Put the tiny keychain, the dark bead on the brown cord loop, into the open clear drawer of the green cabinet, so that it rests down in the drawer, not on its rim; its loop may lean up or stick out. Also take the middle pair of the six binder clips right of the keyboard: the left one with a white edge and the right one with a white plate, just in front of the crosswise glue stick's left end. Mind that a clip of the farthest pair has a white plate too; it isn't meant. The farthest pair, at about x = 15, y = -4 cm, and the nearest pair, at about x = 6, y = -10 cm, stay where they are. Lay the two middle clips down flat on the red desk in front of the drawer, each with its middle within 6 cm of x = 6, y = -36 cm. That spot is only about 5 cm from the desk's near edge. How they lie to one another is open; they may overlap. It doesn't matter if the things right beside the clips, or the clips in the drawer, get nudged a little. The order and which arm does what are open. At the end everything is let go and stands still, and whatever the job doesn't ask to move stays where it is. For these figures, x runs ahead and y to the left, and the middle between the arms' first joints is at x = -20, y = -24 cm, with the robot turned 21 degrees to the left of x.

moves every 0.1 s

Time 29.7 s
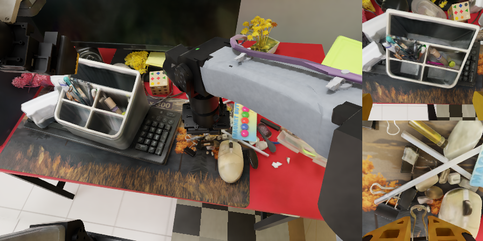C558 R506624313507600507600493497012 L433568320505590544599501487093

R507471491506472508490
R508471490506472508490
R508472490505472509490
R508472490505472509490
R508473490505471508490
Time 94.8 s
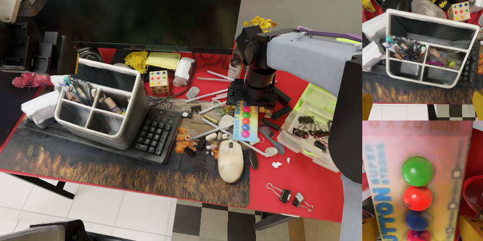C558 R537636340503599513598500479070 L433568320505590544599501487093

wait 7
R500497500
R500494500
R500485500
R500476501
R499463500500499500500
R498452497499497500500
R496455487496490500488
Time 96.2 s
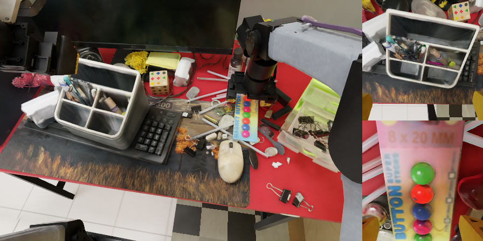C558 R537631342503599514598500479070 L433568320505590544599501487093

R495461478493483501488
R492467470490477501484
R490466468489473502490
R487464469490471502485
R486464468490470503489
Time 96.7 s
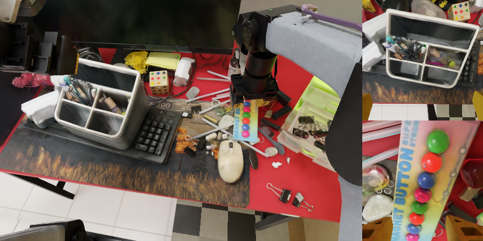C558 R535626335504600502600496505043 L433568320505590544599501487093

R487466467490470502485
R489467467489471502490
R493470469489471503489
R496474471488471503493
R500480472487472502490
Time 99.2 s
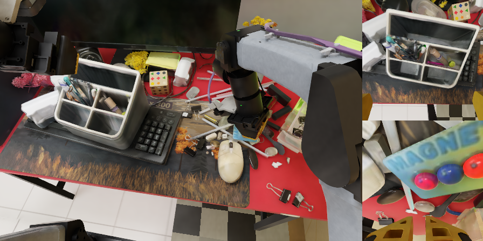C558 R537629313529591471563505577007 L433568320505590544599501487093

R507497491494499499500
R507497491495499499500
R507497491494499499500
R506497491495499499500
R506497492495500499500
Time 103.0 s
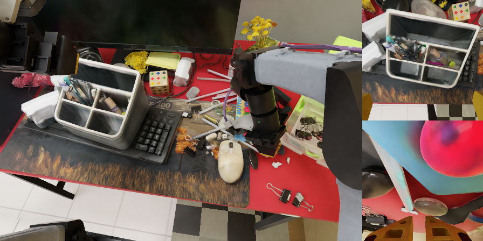C558 R548635303531587461562513577007 L433568320505590544599501487093

R502496509508500501500
R502496509508500501500
R502496509507500501500
R501495509507500500500
R500495508506500500500
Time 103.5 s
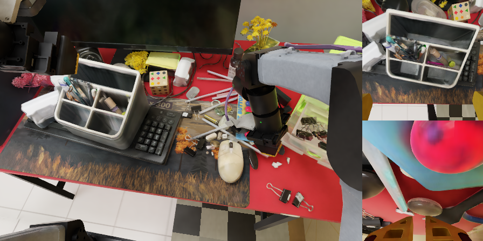C558 R549635304531588464562510578007 L433568320505590544599501487093

R498495506504500501500
R498496503
R498498501
R498499501
R498499501
R498499501
R498499501
R498499501
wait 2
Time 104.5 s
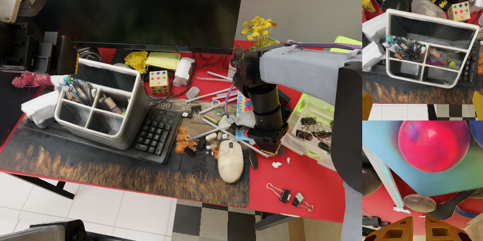C558 R549634306531589467562508578007 L433568320505590544599501487093

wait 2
R499501498
R499501498
R499501498
R499501498
R499501498
R500501498
R500502498
R500505498
R500507498
R500508498
R501509498
R501511498
R501513498
R500514498
R500516498
R500517498
R500519499
R500520499
R498521501
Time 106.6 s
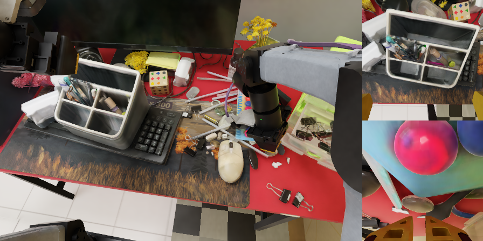C558 R549634306531589468562507578007 L433568320505590544599501487093

R496522501
R495523502
R494522504
R492521506
R491520508
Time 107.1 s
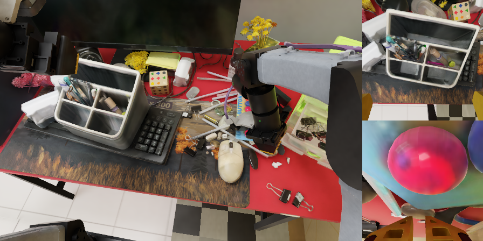C558 R549636306531588465562508578007 L433568320505590544599501487093

R489520509
R487519510
R487519510
R487519509
R489520508
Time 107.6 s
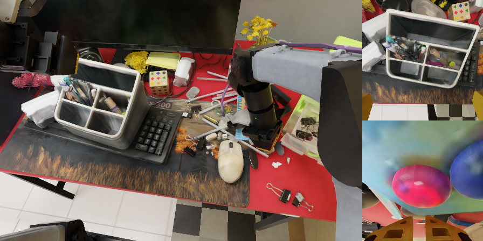C558 R547636308532589466562508578007 L433568320505590544599501487093

R490520506
R491520505
R491520505
R491520505
R491519505
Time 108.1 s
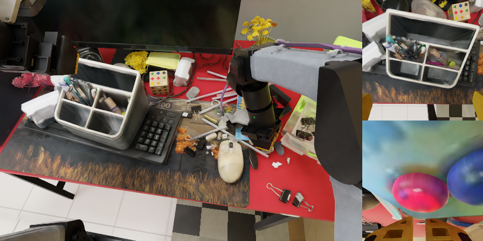C558 R546636309532588465562508578007 L433568320505590544599501487093

R492519504
R492518504
R493518504
R493517504
R500500500500500500500
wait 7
R499501501
R498501501
R496501502
R495503503
R495505503
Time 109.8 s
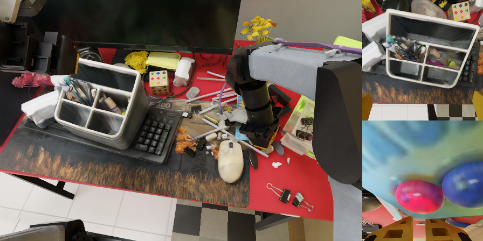C558 R545636310532589466562507578007 L433568320505590544599501487093

R497507501
R499507500
R499507499
R499507499
R499507499
R499507499
R499507499
R500500500500500500500
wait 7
R501499499
R502498499
R504495498
R506492496
R508491495
R510489493
R512489491
R513489489
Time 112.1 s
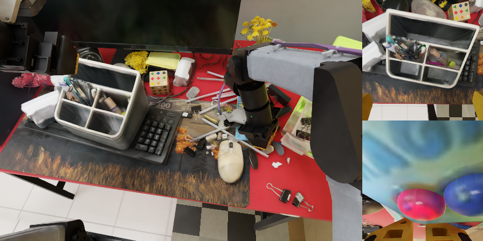C558 R545636309532589466562508578007 L433568320505590544599501487093

R512490491
R513490492
R513490492
R513490492
R512490494
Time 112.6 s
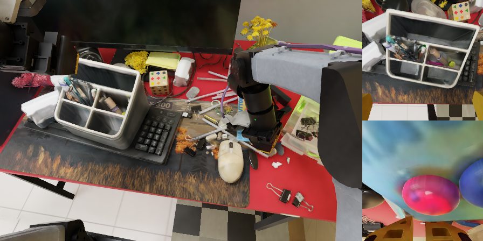C558 R546636307531588465562509578007 L433568320505590544599501487093

R510491496
R510491497
R510491497
R509490497
R509490497
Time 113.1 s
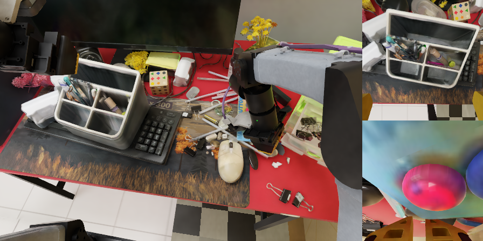C558 R548636306531588464562509578007 L433568320505590544599501487093

R507491499
R504492502
R501494502
R501497502
hold
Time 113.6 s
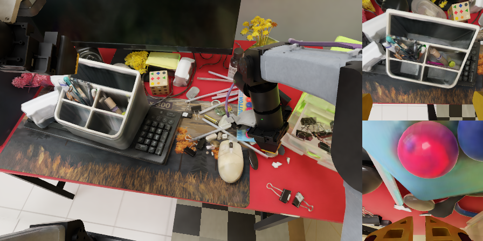C558 R549634306530589466562509578007 L433568320505590544599501487093

hold
hold
hold
R500503500
R499507499
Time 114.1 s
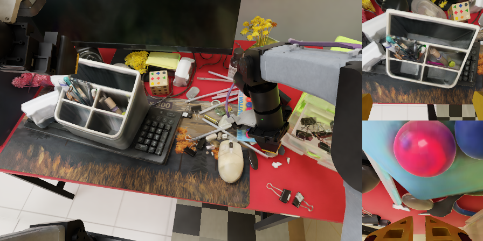C558 R549634306531589466562508578007 L433568320505590544599501487093

R499510499
R499511499
R499511500
R499510500
R499510500
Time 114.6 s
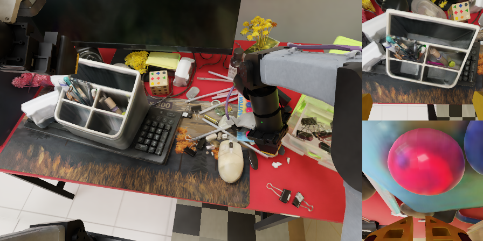C558 R549636305531589467562508578007 L433568320505590544599501487093

R499511500
R499512500
R499511500
R499511500
R499511500
R499510500
R499510500
R499510500
R500509500
R500508500
R500508500
R499507500
R499507500
R499506500
R499505500
R498505501
R497504502
R495504503
R494503505
R492503506
R490502507
R489503507
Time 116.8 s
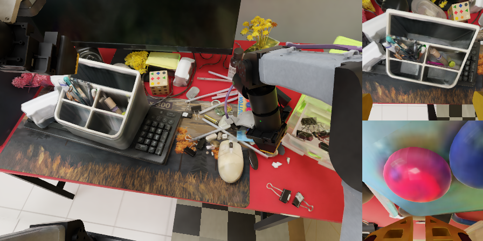C558 R548636307531590468562507578007 L433568320505590544599501487093

R489504506
R489506504
R489505502497502499500
R489505502497502500500
R489505502497502500500
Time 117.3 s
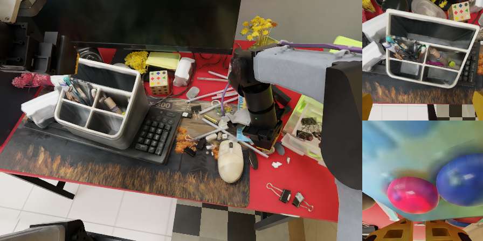C558 R547636309532590469561506579007 L433568320505590544599501487093

R490505502497502500500
R491505501497502500500
R491505500497502500500
R492505499497501501500
R492505499497501501500
R492505499497501501500
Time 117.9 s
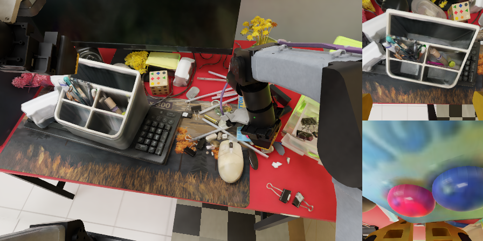C558 R546636310532589469562506579007 L433568320505590544599501487093

R492505499497501501500
R500500500500500500500
R500500500
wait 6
R500499500
R500497500
R499491500
R498486501
R498483501
R498481501
R498481501
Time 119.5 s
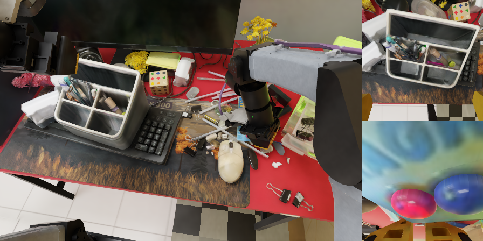C558 R546636310533589468561506579007 L433568320505590544599501487093

R498481501
R499482501
R500482501
R500482500
R500482500
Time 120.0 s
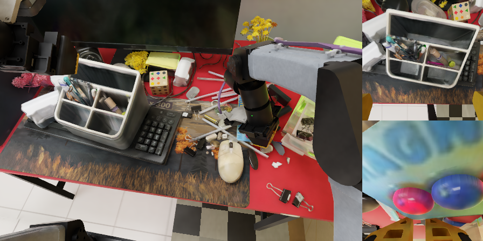C558 R545635311532589469561505579007 L433568320505590544599501487093

R501484498
R501486496
R501490496
R501494498
R500498500
